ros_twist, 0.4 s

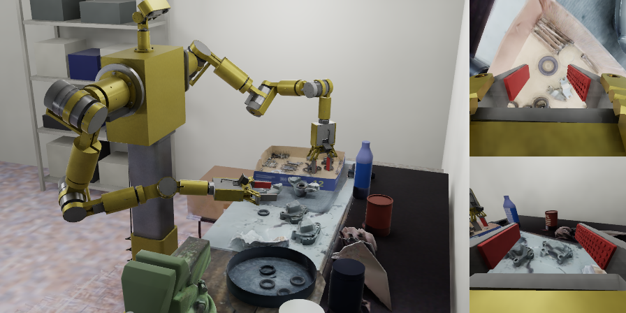R 502 -88 157, 87 48 -11, 47 -88 -6, 81. L 564 411 59, 0 0 -100, -75 -66 0, 59. Camera 947 -1674 879, -32 88 -34, 94 34 0

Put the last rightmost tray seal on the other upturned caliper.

right_twist: {linear: {x: 0.000, y: 0.000, z: 0.000}, angular: {x: 0.00, y: 0.00, z: 0.00}}
right_gripper: {position: 0.083}
left_twist: {linear: {x: 0.007, y: 0.006, z: -0.057}, angular: {x: 0.00, y: 0.00, z: 0.00}}
left_gripper: {position: 0.062}
